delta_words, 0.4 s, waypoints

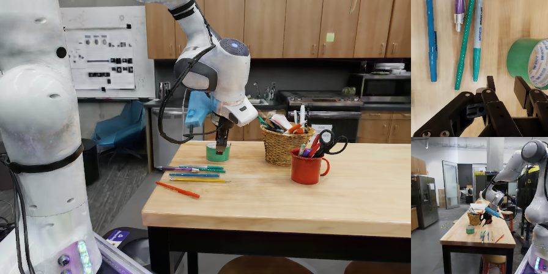R 42 263 826, -8 86 51, 9 -50 86, 27. Camera 337, 0 27 96, 100 1 0

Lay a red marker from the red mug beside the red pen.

R right 126 up 60 near 100 cw 2 tipright 18 close 1
